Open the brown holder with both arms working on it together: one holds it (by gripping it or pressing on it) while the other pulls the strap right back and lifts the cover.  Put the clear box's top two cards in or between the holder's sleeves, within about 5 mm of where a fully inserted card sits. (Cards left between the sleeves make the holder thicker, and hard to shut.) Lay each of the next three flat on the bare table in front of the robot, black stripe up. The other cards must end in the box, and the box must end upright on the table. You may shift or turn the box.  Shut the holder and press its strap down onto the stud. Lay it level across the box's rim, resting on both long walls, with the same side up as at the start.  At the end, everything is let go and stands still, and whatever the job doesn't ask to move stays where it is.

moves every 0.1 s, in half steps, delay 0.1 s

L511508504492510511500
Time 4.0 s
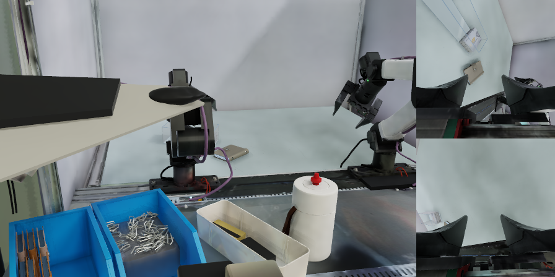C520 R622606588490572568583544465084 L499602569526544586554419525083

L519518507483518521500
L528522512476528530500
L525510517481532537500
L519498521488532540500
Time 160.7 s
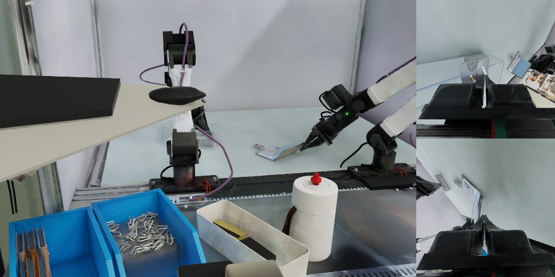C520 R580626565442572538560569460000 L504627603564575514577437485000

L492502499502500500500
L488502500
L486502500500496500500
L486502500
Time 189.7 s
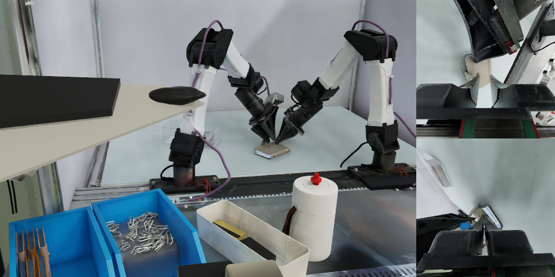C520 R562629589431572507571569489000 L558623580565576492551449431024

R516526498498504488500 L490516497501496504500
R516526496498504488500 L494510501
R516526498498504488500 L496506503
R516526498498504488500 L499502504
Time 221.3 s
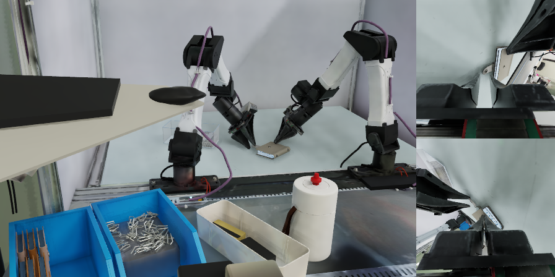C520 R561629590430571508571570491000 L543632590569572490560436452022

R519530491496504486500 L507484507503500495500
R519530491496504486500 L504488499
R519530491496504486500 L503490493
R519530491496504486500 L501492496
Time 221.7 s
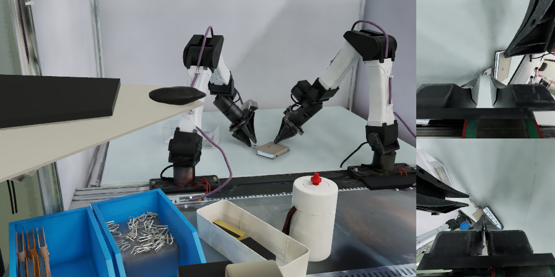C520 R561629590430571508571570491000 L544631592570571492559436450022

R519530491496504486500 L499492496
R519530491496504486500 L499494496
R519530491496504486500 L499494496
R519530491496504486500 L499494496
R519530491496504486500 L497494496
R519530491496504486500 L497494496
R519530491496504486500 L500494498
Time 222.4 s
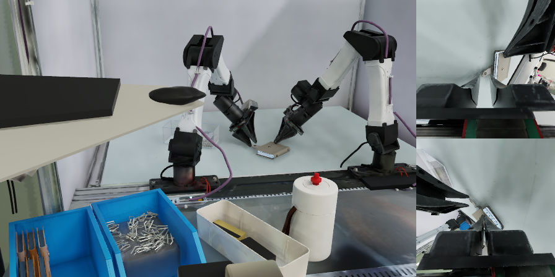C520 R561629590430571508571570491000 L544631592570571491558436450022

R519530491496504486500 L500494498
R519530491496504486500 L500494500
R519530491496504486500 L500496500
R519530491496504486500
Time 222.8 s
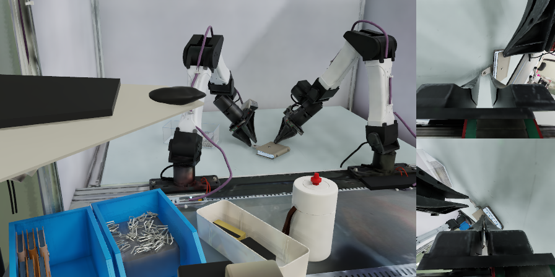C520 R561629590430571508571570491000 L544630591570571491558436450022

R519530491496504486500
R519530491496504486500
R519530491496504486500
R519530491496504486500 L498508500
R519530491496504486500 L496512501
R519530491496504486500 L501512496
R519530491496504486500 L507512491
R519530491496504486500 L510514488
R521530491496504486500 L512514486
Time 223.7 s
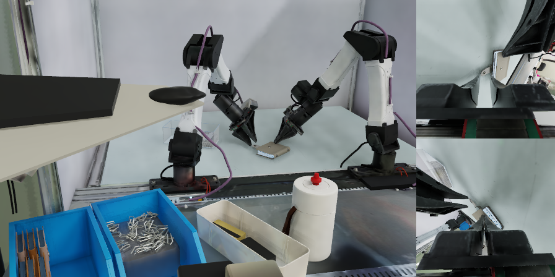C520 R561629590430571508571570491000 L544630591570570492559436451022

R521530491496504486500 L516508484
R519530491496504486500 L517504481
R519530491496502486500 L521496479
R519530491496504486500 L523492478
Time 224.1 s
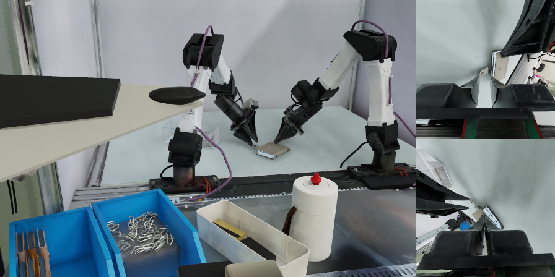C520 R561629590430571508571570491000 L545629590571570492559435451022

R519530491496504486500 L520486483500502502500
R519530491496504486500 L518484483501502506500
R519530491496504486500 L517486481501504508500
R519530491496504486500 L517486481500504512500
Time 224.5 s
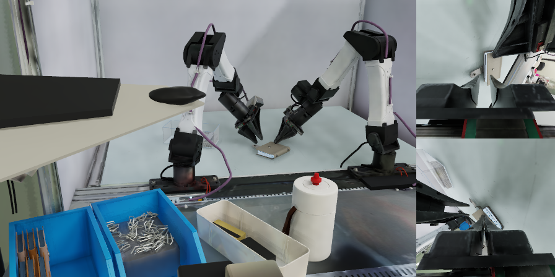C520 R561629590430571508571570491000 L549626587571570491557435450022

R519530491496504486500 L518488483502504514500
R519530491496504486500 L519488489504502516500
R519530491496504486500 L517492491504502516500
R519530491496504486500 L517496491505500518500
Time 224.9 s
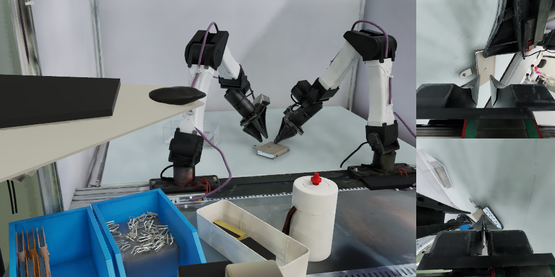C520 R561629590430571508571570491000 L553623583569572488557436449022

R519530491496504486500 L515502494505500518500
R519530491496504486500 L513506494505500518500
R519530491496504486500 L508506499504500514500
R519530491496504486500 L506506501506498513500
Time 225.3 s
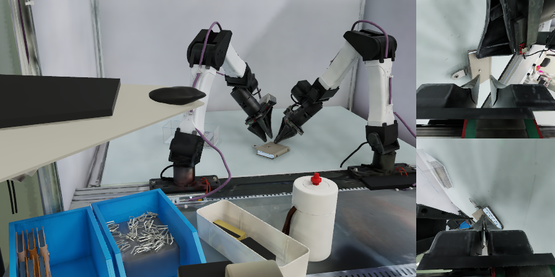C520 R561629590430571508571570491000 L556622581565575486559439447022

R519530491496504486500 L504508501508498511500
R519530491496504486500 L504510501508498511500
R519530491496504486500 L506512499508498511494
R519530491496504486500 L506514501510498511494
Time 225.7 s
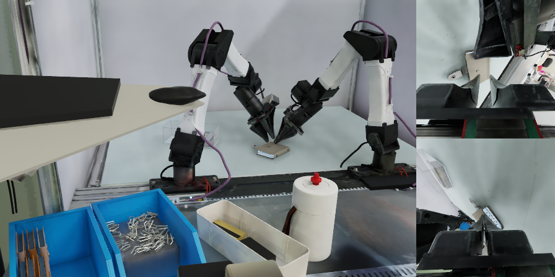C520 R561629590430571508571570491000 L558622579563576486561441447022

R519530491496504486500 L503514504509498509495
R519530491496504486500 L499514506509498509500
R519530491496504486500 L497514508509498507500
R521530491496504486500 L496514511509498507500
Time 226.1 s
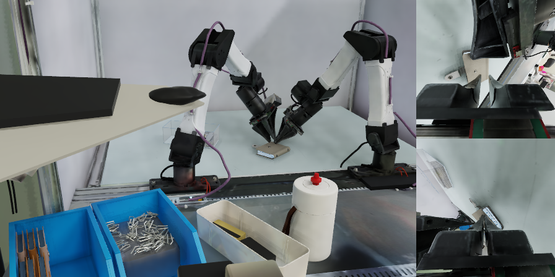C520 R561629590430571508571570491000 L559622578561578487562442447017

R521530491496504486500 L497514508507498505500
R519530491496504486500 L497514508507498505500
R519530491496502486500 L497514507507498505500
R519530491496504486500 L496512503
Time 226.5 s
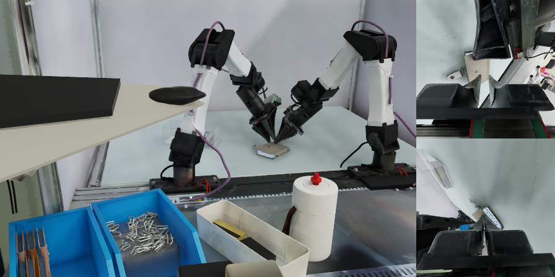C520 R561629590430571508571570491000 L558623579561579489563444446017

R519530491496504486500 L498508500
R519530491496504486500
R519530491496504486500
R519530491496504486500
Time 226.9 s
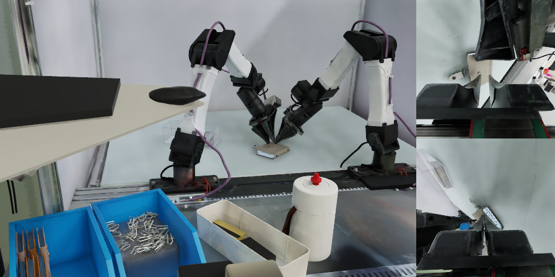C520 R561629590430571508571570491000 L558624580559580490564446445017

R519530491496504486500
R519530491496504486500
R519530491496504486500
R519530491496504486500 L480496515497498492500
R519530491496504486500 L458492530496496486500
R519530491496504486500 L438494546493494479506
R519530491496504486500 L429496551490496473506
R519530491496504486500 L448500532491500477505
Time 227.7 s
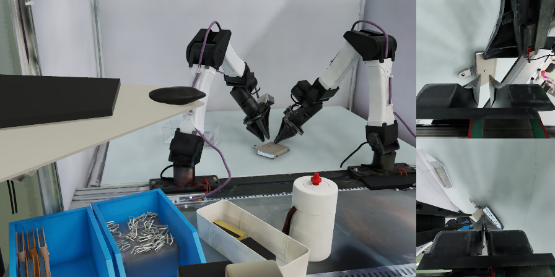C520 R561629590430571508571570491000 L552623585563577494564443448020

R519530491496504486500 L462512516489506479500
R519530491496504486500 L473522508487508482500
R519530491496504486500 L479528505487508484500
R519530491496504486500 L481532507488506488500
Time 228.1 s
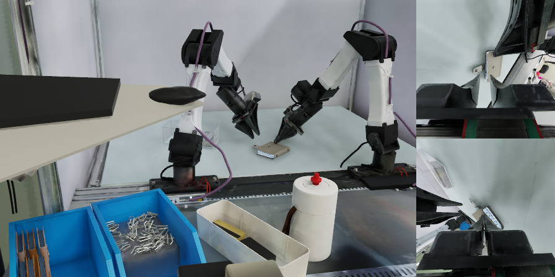C520 R561629590430571508571570491000 L545623590569572494561438450022

R519530491496504486500 L485530506490506489500
R519530491496504486500 L494528503493506491500
R519530491496504486500 L498526502493506493500
R519530491496504486500 L500524502493504493500
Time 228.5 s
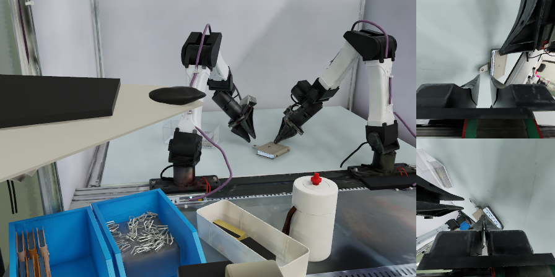C520 R561629590430571508571570491000 L543627591570571493559436451022

R521530491496504486500 L502526502495504493500
R519530491496504486500 L502528502495504493500
R519530491496504486500 L504530499495504493500
R519530491496504486500 L504530497495504493500
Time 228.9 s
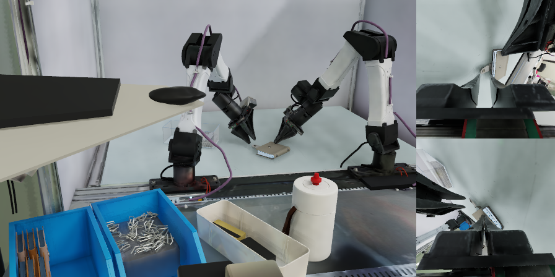C520 R561629590430571508571570491000 L543628592570571493559436451022

R519530491496504486500 L501526496493504493500
R519530491496504486500 L501524494493504493500
R519530491496504486500 L501522492491504493500
R519530491496504486500 L501520492493504493500
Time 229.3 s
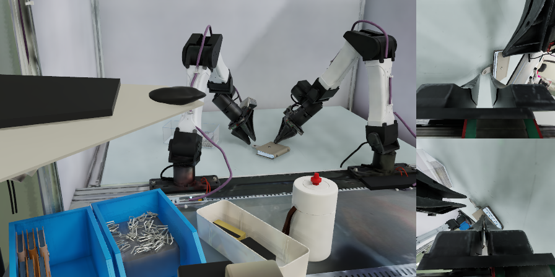C520 R561629590430571508571570491000 L543629592570571493559436450022

R519530491496504486500 L501520492491504493500
R519530491496504486500 L499518492493502495500
R519530491496504486500 L499510496495502497500
R521530491496504486500
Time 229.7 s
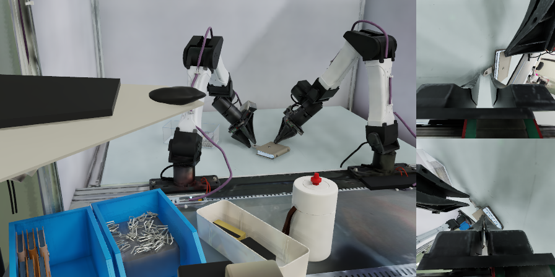C520 R561629590430571508571570491000 L543632591572569490557434452022

R519530491496504486500
R519530491496504486500
R519530491496504486500
R519530491496504486500
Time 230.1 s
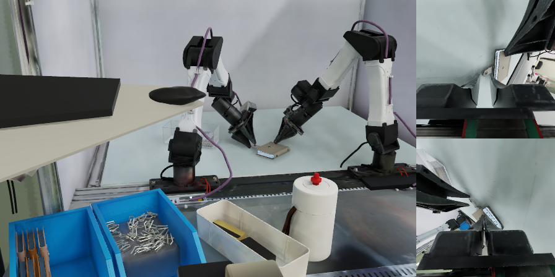C520 R561629590430571508571570491000 L543632591572568489556433451022

R519530491496504486500 L506500497
R519530491496504486500 L511500492498502502500
R519530491496504486500 L516500487497504505500
R519530491496504486500 L520500485495504505500
R519530491496504486500 L522496483495502505500
R519530491496504486500 L520492483497502505500
R519530491496504486500 L518486485
R519530491496504486500 L518480485
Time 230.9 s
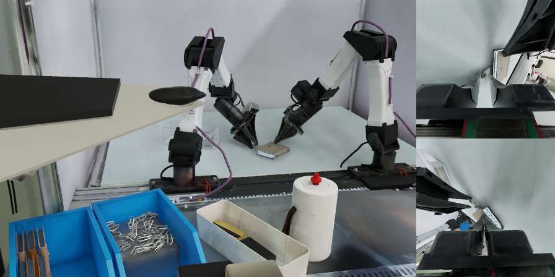C520 R561629590430571508571570491000 L545632589572568487555433451022

R521530491496504486500 L520472485
R521530491496504486500 L520466485501498506500
R519530491496504486500 L524460484501498508500
R519530491496502486500 L526454482503500510500
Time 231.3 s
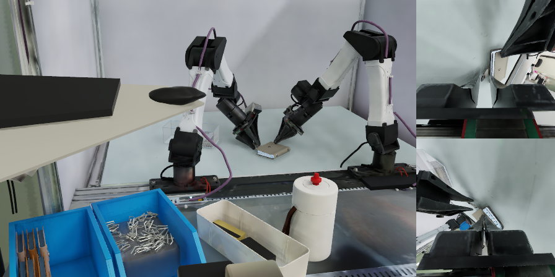C520 R561629590430571508571570491000 L547632588571568486555432451022

R519530491496504486500 L528452482506500513500
R519530491496504486500 L526454484509500517500
R519530491496504486500 L523456491511498517500
R519530491496504486500 L521456491508496515500
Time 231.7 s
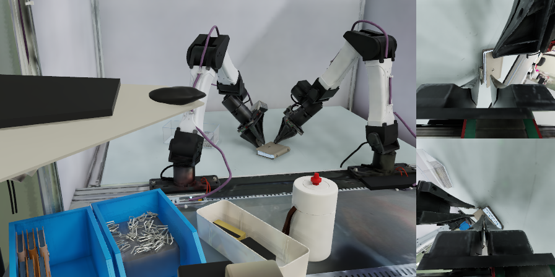C520 R561629590430571508571570491000 L550630585568572485557435449022

R519530491496504486500 L525454488508496511500
R519530491496504486500 L525454488507496505500
R519530491496504486500 L528454486505498503500
R519530491496504486500 L534454483502500502500
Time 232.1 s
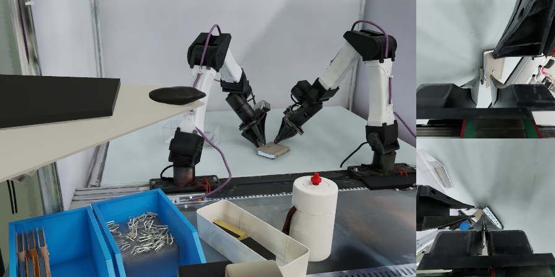C520 R561629590430571508571570491000 L551630584562577488562442447023

R519530491496504486500 L534454481
R519530491496504486500 L534454483
R519530491496504486500 L532454483
R519530491496504486500 L532454483
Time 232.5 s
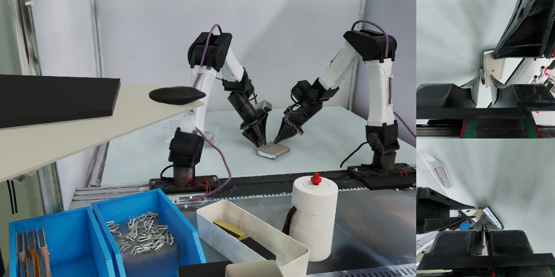C520 R561629590430571508571570491000 L551629584560579489564444447023

R519530491496504486500 L532454483
R519530491496504486500 L532454483
R519530491496504486500 L530454487499502494500
R519530491494504487500 L523460495501500492500
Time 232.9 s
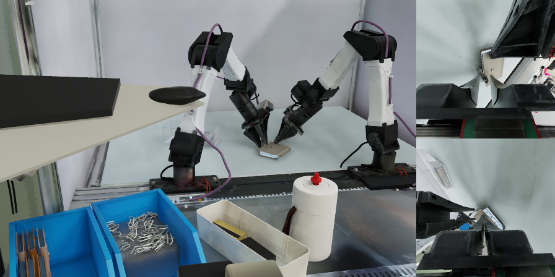C520 R561629590430571508571570491000 L553628582559580488564445447023

R519530491494504487500 L513476506503500493500
R519530491496504486500 L493502509
R519530491496504486500 L486518512
R519530491496504486500 L486522512
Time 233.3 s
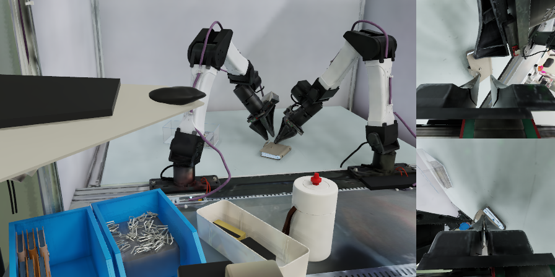C520 R561629590430571508571570491000 L557621581563577487560441446024

R519530491494504487500 L487522510
R519530491494504487500 L487522508
R519530491496504486500 L489522508
R519530491496504486500 L491522505
R519530491496504486500 L492520503
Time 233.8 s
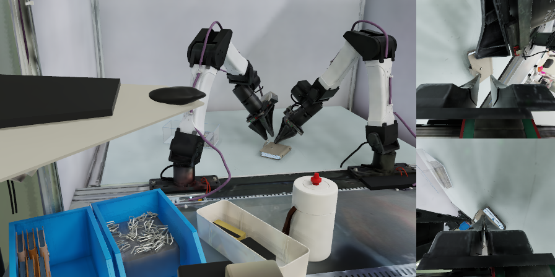C520 R561629590430571508571570491000 L557621581563576488561441447023

R519530491494504487500 L492518501
R519530491496504486500 L492514499
R519530491496504486500 L494510499
R519530491496504486500 L495508497
